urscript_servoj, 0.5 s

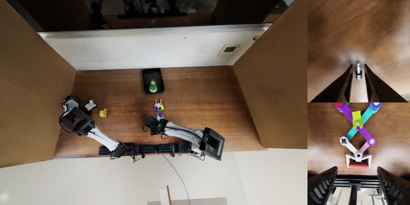R joints 63 91 55 -53 2 66, 125 -11 73, 3 1 -100, -3 -100 -1, 88. L joints 46 132 100 -58 -6 82, 286 575 15, -9 6 -99, -58 -81 0, 26. Camera 28 26 910, 37 0 -93, -4 -100 -1
servoj([1.1000, 1.5804, 0.9565, -0.9303, 0.0312, 1.1485]) # right
rq_move(21) # right
servoj([0.8061, 2.3077, 1.7367, -1.0043, -0.1029, 1.4316]) # left
rq_move(186) # left

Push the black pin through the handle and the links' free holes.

servoj([1.1000, 1.5784, 0.9565, -0.9329, 0.0312, 1.1485]) # right
servoj([0.8062, 2.3067, 1.7365, -1.0108, -0.1025, 1.4322]) # left
rq_move(255) # left
